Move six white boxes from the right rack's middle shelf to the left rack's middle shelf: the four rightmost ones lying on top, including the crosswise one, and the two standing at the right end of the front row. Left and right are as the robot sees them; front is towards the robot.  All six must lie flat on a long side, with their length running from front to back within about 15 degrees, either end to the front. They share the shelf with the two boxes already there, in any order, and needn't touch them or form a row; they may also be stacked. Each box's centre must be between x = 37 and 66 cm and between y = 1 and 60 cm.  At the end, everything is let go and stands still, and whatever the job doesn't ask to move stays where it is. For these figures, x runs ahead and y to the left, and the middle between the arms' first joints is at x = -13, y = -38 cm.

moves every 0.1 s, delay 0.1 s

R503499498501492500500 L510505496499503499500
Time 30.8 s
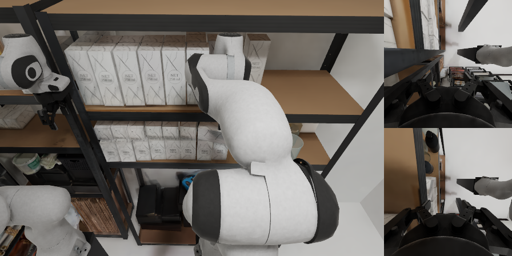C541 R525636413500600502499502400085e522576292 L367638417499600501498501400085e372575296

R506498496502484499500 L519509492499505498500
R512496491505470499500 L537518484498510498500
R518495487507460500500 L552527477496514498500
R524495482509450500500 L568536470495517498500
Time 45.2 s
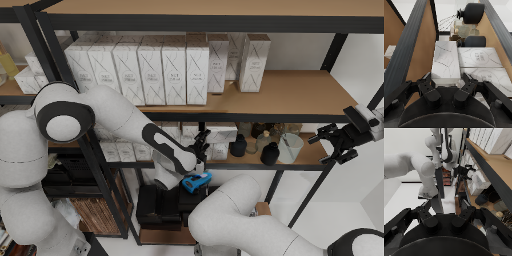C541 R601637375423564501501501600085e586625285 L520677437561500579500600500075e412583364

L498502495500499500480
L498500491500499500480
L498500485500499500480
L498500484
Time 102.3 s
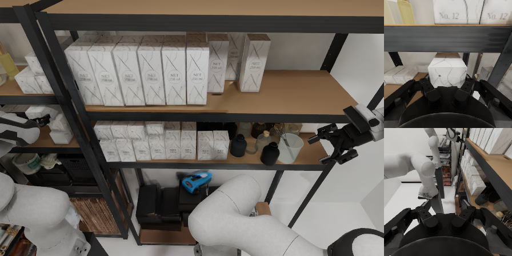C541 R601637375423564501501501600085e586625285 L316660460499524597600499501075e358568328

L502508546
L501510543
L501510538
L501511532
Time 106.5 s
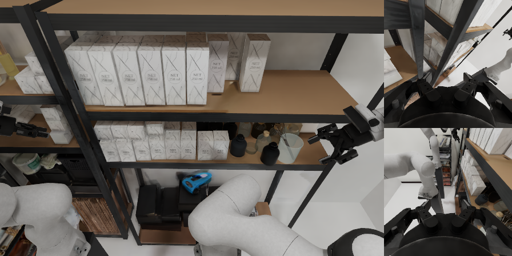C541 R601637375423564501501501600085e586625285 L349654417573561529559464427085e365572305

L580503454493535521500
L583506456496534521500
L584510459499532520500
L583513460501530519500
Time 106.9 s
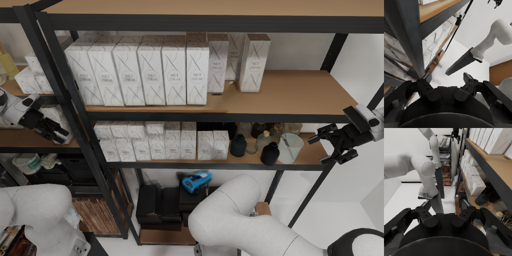C541 R601637375423564501501501600085e586625285 L376652407566575496534466413085e368574299

L580518464503527518500
L578521468504525517500
L578525475505521514500
L579528481506518512500
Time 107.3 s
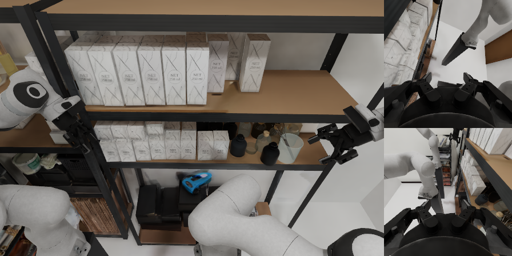C541 R601637375423564501501501600085e586625285 L406655396547585478509470405085e366577293

L579533486505514509500e500492514
L578537490504511508500e507485527
L576543496503508507500
L575548501502505506500
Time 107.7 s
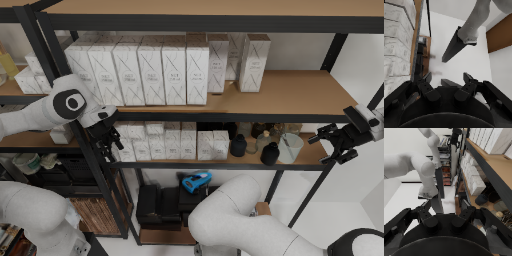C541 R601637375423564501501501600085e586625285 L429662391538590477499476403085e365576297

L576550505500502504460
L577549509499500503460
L579548513499496502460
L582548516499493502460
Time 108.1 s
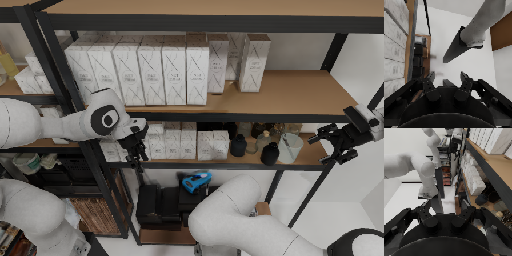C541 R601637375423564501501501600085e586625285 L452675389534592479498478402061e372570311

L583548519500488501460
L584548521500484501460
L583546524500479501465
L581546527501475502481
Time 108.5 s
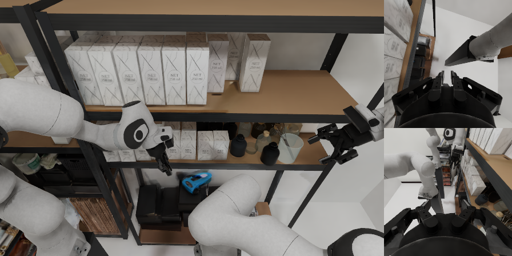C541 R601637375423564501501501600085e586625285 L480689393535593485516479404005e386568336

L573541530502473502495
L568538531502471502500
L560533532503470501500
L555530534504468502500
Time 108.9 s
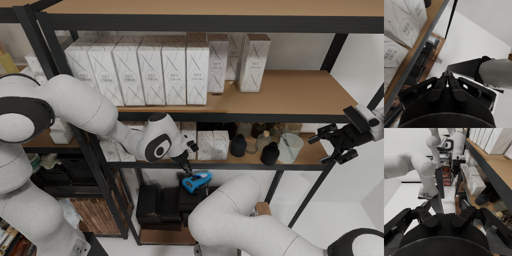C541 R601637375423564501501501600085e586625285 L498699398534594496542481411001e398573354

L553526536505465501499
L554522536506463500499
L554516537510462497499
L553512537513462496499
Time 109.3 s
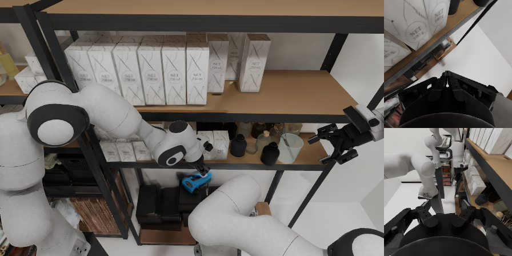C541 R601637375423564501501501600085e586625285 L515708407530594513578484439001e415583356

L547506537518463496499
L542501536521464496499
L537494537527463499499
L533489539531461503499
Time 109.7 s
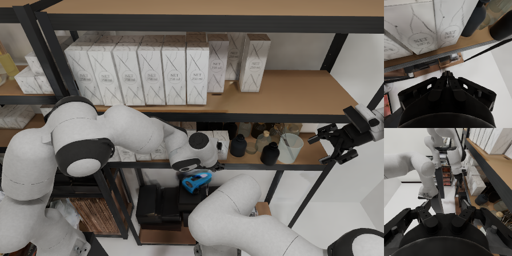C541 R601637375423564501501501600085e586625285 L525710413524590536595487471001e429591345

L531487543532464508499
L533488547530468511499
L529494548523479509499
L523500550516487507499
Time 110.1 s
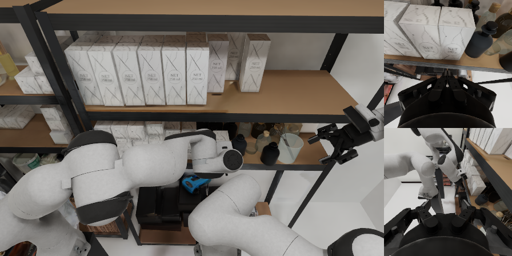C541 R601637375423564501501501600085e586625285 L533706419498579562600497508001e442606328

L512502542510494504499
L504500533505497502499
L500496524503498501499
L499493516
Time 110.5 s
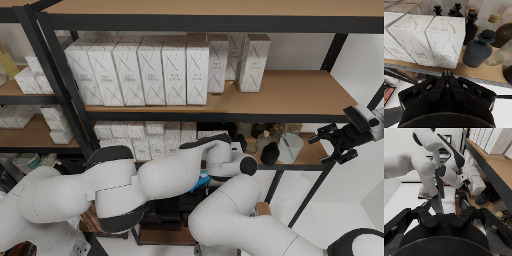C541 R601637375423564501501501600085e586625285 L538708427490572569599500515001e449618329

L499493512
L499494511
L498496510
L498499509
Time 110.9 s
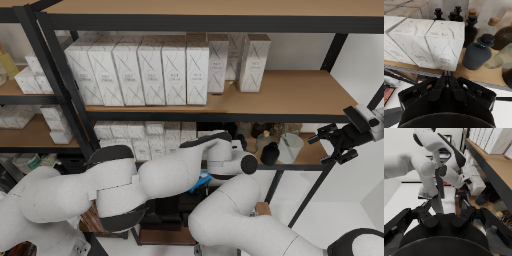C541 R601637375423564501501501600085e586625285 L538706429489571570599500516001e449619330

L499501506
L500502502
hold
hold
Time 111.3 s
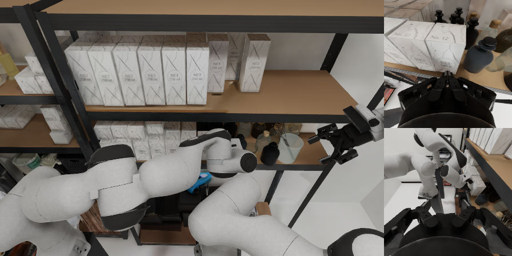C541 R601637375423564501501501600085e586625285 L537707431488570570599500517001e449619331

hold
hold
hold
hold
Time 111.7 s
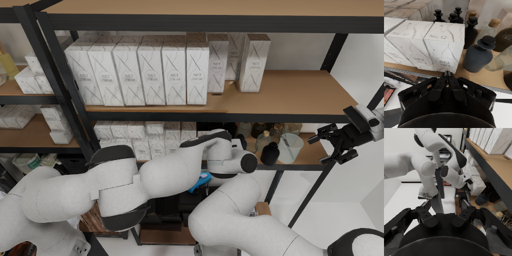C541 R601637375423564501501501600085e586625285 L538707431489570570599500516001e449620331

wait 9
L502500506
L505501514
L509501519
L513502522
L515503524
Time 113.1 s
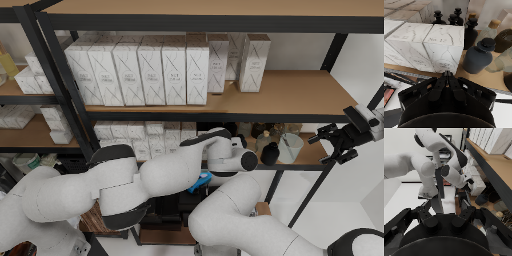C541 R601637375423564501501501600085e586625285 L538705433488571570599500516001e450621333

L517506523
L518508521
L518509522
L517509523
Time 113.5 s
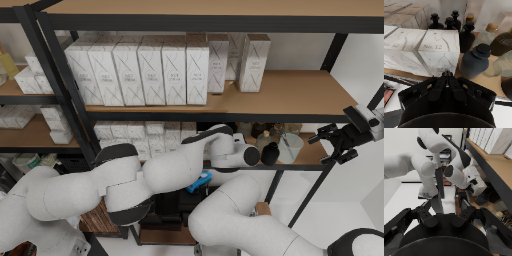C541 R601637375423564501501501600085e586625285 L541705437488570570599501516001e451624336

L517508524
L513508522
L510508519
L506508515
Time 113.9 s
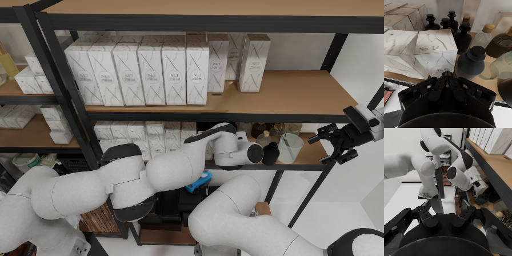C541 R601637375423564501501501600085e586625285 L545705440488570570599501516001e452629341

L503507512
L502507509
L501506506
L496497498501501500540
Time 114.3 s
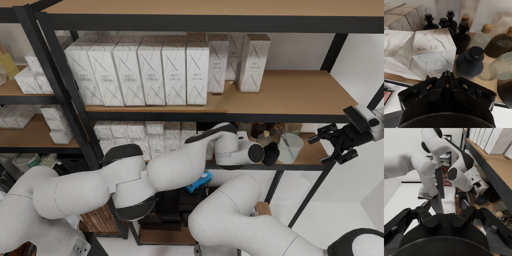C541 R601637375423564501501501600085e586625285 L546705441489570570599500516001e452630342

L491487491503502500540
L486477485505503500540
L479468481506504501540
L477468480506504501540
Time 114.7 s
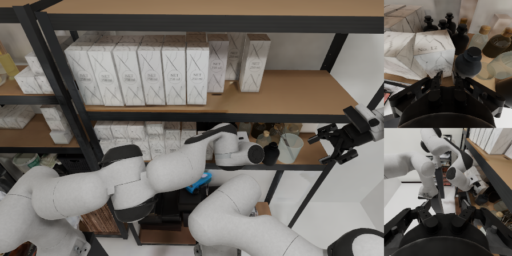C541 R601637375423564501501501600085e586625285 L546703440490569572599500514033e451628340

L477473482504503501540
L480484487503501500533
L484492493502501499521
L488498498502500499508
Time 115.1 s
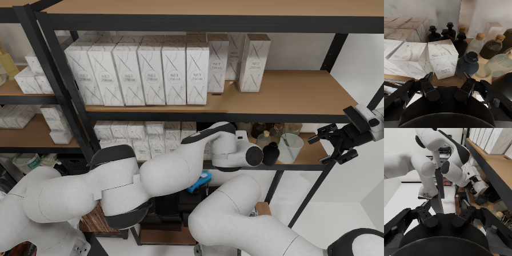C541 R601637375423564501501501600085e586625285 L543695436491566574599501511081e450621332

L490499499
L492499499
L494497499
L494498498
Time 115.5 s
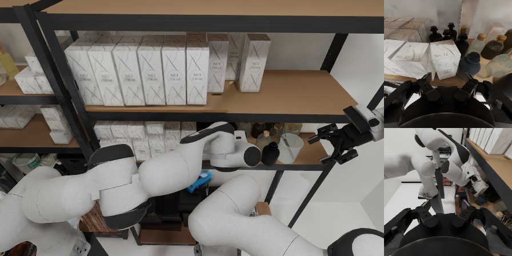C541 R601637375423564501501501600085e586625285 L542695436491565575599500511085e449619331

L494499497
L496499498
L498500499
hold
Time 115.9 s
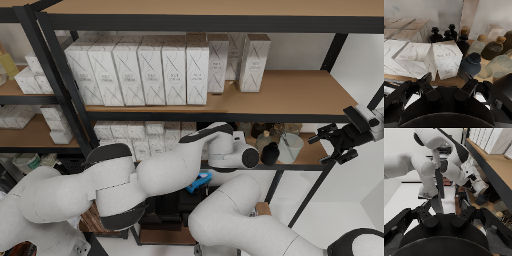C541 R601637375423564501501501600085e586625285 L540695435491565575599500511085e448617330

hold
L501501501
L502501501
L502501501
L502501501
L502501501
L502501501
L502501501
L502501501
L502501501
L501501501
L501501502
L501500502
L501500502
L502500510502497500500
L503500518504494501500
L501500524507495501500
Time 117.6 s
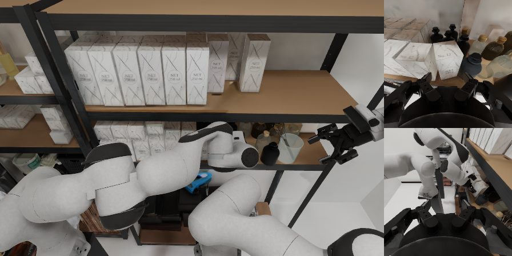C541 R601637375423564501501501600085e586625285 L539695436490565576599500513085e449618331

L501501527509496502500
L501501520508498502500
L501499512506499502500
L505496506505499502500
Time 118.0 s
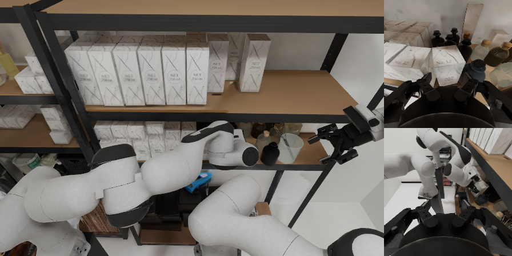C541 R601637375423564501501501600085e586625285 L539696442488561578599499516085e450622334

L508494504504499502500
L511493506504499501500
L513494508504499501500
L509496510505497502500
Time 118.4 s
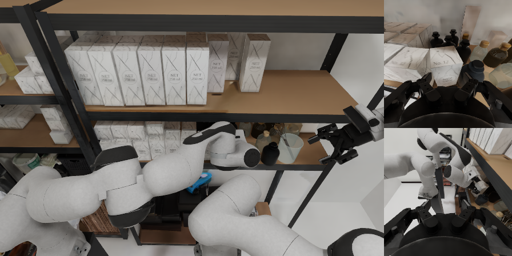C541 R601637375423564501501501600085e586625285 L541696443488560579599499515085e451624335

L504497511505495502500
L499498514507491503500
L496498517509488503500
L496498518509488503500
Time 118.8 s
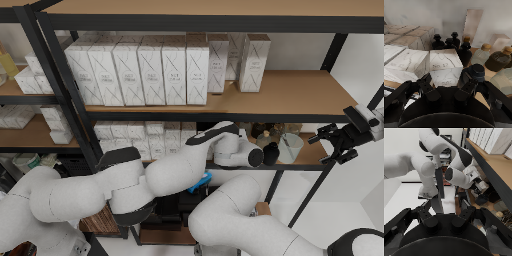C541 R601637375423564501501501600085e586625285 L540695446482556581598500522085e452629338

L499498517509490503500
L502499510507493502500
L504499504505496501500
L504499500503498501500
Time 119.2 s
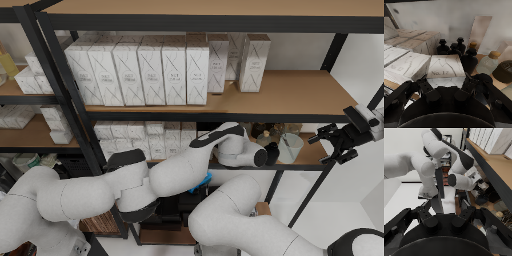C541 R601637375423564501501501600085e586625285 L539695451473550582595500531085e453636343

L505498498
L504497497
L504498497
L503499497
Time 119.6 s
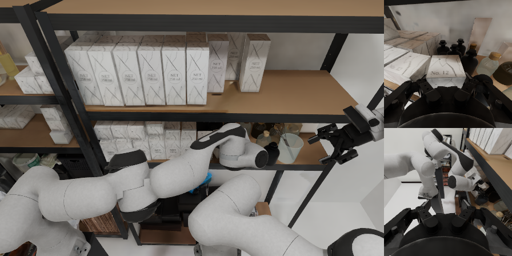C541 R601637375423564501501501600085e586625285 L539695452472548583595500532085e453639345

L502500498
L501501498
hold
hold
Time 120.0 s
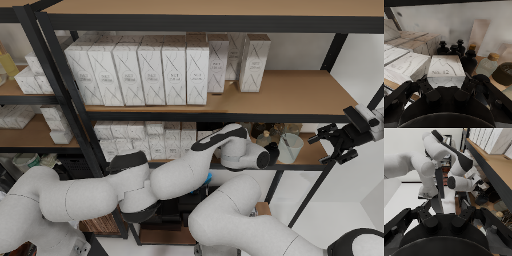C541 R601637375423564501501501600085e586625285 L540694451471548583594499533085e453640345

hold
hold
hold
L500500500499501500470
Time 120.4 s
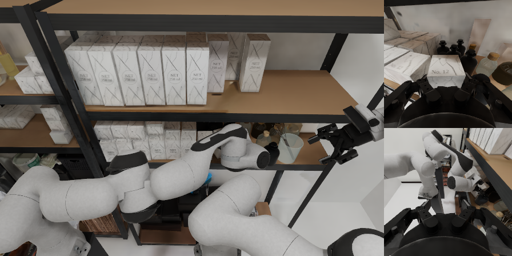C541 R601637375423564501501501600085e586625285 L540695451471548583594500533085e453640345

L500499500499501500470
L500498500499501500471
L499497501500500500479
L502491493500500500479
